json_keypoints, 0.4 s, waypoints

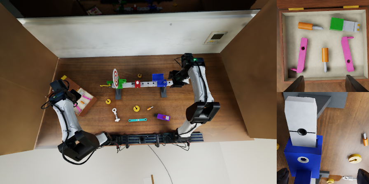R 362 -205 204, 0 35 -94, -100 -7 -3, 67. L 270 452 196, 25 33 -91, 80 -59 0, 40. Camera 40 22 909, 35 0 -94, -3 -100 -1
{"right": {"points": [361.8, -247.0, 316.4, 404.9, -202.3, 204.9, 318.6, -208.5, 202.7]}, "left": {"points": [240.3, 412.3, 305.4, 293.9, 434.6, 196.2, 245.6, 470.3, 196.3]}}

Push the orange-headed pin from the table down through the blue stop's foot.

{"right": {"points": [265.0, -275.6, 316.6, 283.2, -220.3, 208.8, 242.5, -246.7, 199.7]}, "left": {"points": [240.1, 412.5, 305.6, 293.7, 434.8, 196.4, 245.5, 470.4, 196.5]}}
